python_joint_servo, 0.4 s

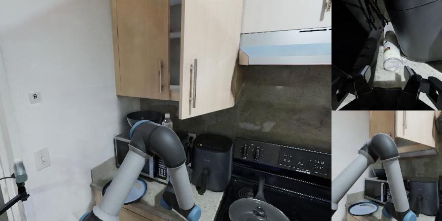R joints -211 -51 123 -216 -60 7, 665 -93 96, 86 8 -51, -15 -90 -40, 61. Camera -410 -302 806, 93 28 -23, 28 -96 0
arm.servo_j([-3.675, -0.897, 2.146, -3.762, -1.042, 0.129])
arm.gripper.move(0.061)

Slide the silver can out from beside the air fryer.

arm.servo_j([-3.674, -0.729, 1.974, -3.770, -0.977, 0.208])
